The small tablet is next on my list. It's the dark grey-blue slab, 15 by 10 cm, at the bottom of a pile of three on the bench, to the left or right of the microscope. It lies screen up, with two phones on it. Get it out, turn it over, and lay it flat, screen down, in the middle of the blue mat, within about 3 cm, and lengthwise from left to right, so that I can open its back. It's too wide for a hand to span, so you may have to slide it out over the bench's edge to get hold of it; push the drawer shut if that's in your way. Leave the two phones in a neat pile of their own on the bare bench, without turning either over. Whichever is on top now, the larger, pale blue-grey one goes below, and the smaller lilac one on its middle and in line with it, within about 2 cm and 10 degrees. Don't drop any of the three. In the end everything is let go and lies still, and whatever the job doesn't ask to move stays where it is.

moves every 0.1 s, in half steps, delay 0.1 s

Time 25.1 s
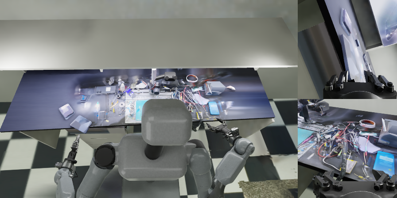C561 R617798368468558575592498540090e585780244 L372813344504519598527405517041e411742220

L489544524527480463500
L495538522521486473500e501558536
L497532516513490482500e493536528
L498520508506496492500
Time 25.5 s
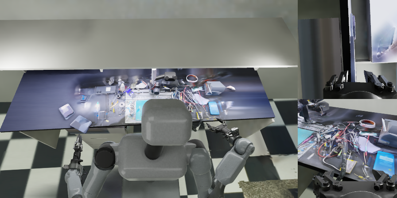C561 R617798368468558575592498540090e585780244 L370820349494501600503400501041e414757227

L500506502
hold
hold
hold
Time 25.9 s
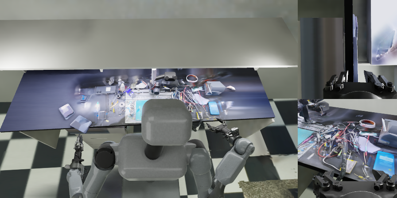C561 R617798368468558575592498540090e585780244 L370821349493499600501400499041e414759228

L498502512
L499502526
L498500544
L496498552
L498494548e477506521
